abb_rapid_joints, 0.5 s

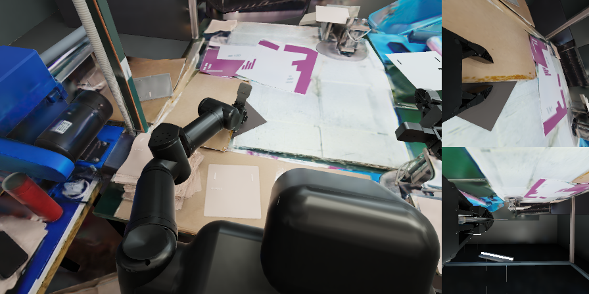R joints -130 -70 144 -107 -15 22 -23, 656 -371 308, 99 13 0, 0 0 100, 2. L joints 110 158 110 -51 73 38 31, 745 211 17, 74 11 -66, -6 -97 -23, 60. Camera -64 100 802, 61 13 -78, 21 -98 0
T_ROB_R: MoveAbsJ [-130.1,-69.9,143.7,-106.7,-15.0,21.7,-22.9], vmax, fine, tool0;
T_ROB_R: g_MoveTo 1.9;
T_ROB_L: MoveAbsJ [109.9,158.5,110.1,-50.8,73.4,38.0,30.9], vmax, fine, tool0;
T_ROB_L: g_MoveTo 59.9;

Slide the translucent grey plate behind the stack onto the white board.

T_ROB_R: g_MoveTo 0.0;
T_ROB_L: MoveAbsJ [110.0,159.1,109.9,-49.6,72.8,37.2,30.1], vmax, fine, tool0;
T_ROB_L: g_MoveTo 60.5;
